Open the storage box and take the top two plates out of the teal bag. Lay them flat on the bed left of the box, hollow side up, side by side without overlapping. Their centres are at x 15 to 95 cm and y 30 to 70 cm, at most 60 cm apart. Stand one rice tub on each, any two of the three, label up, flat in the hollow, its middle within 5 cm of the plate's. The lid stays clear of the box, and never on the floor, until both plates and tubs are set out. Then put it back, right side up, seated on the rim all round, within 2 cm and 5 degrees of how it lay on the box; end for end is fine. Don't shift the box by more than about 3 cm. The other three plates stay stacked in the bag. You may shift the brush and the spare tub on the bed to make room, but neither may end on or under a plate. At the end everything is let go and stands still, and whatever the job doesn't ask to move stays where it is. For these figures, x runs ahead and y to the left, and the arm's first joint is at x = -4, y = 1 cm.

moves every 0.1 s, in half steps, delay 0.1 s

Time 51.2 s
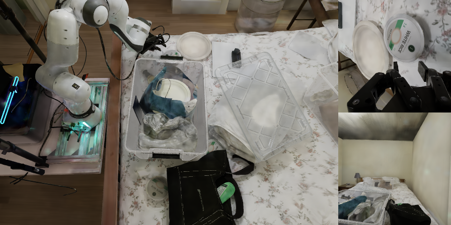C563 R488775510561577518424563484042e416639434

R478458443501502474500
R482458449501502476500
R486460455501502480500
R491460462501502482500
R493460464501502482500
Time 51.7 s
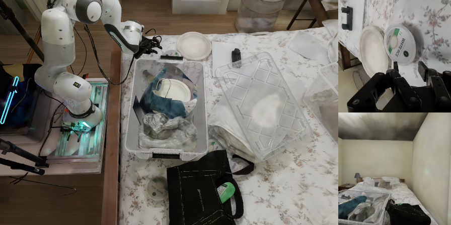C563 R482773503569570519432572483042e411635432

R495460466501502482500
R493462468503502482500
R493462470503502484500
R497464474503502486500
R503464480500502488500
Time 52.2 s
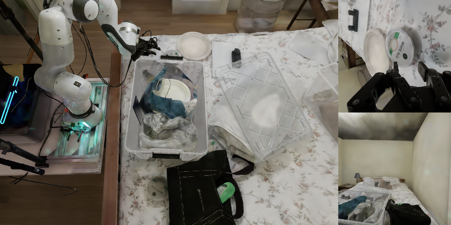C563 R479773500573565520437576484042e408633432

R505464482500502490500
R507466484500502492500
R507466486500502492500
R507468486500502492500
R504472488500502494500
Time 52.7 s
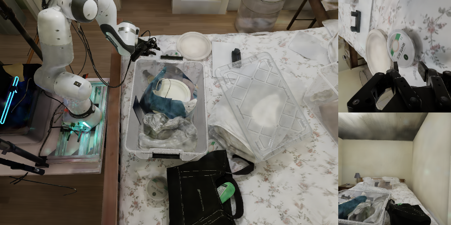C563 R479771499575564520438577484042e407633431

R500480490
R500490494
hold
hold
R502506500
